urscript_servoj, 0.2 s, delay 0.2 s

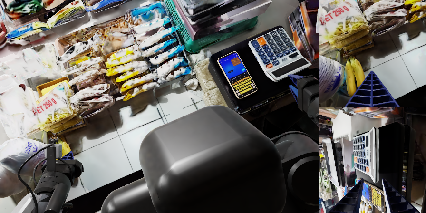R joints 66 -38 -30 -134 -62 23 -13, 170 -475 258, 68 -21 -70, -72 -2 -69, 41. L joints 27 81 -20 -135 9 30 38, 253 290 180, 56 -23 -79, -37 -93 0, 0. Camera 110 23 1158, 17 -7 -98, -40 -92 0
servoj([1.1596, -0.6698, -0.5265, -2.3424, -1.0813, 0.4039, -0.2311]) # right
rq_move(155) # right
servoj([0.4729, 1.4172, -0.3561, -2.3622, 0.1514, 0.5154, 0.6580]) # left
rq_move(255) # left

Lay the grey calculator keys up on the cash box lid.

servoj([1.1840, -0.6808, -0.5329, -2.3505, -1.0991, 0.3871, -0.2417]) # right
rq_move(152) # right
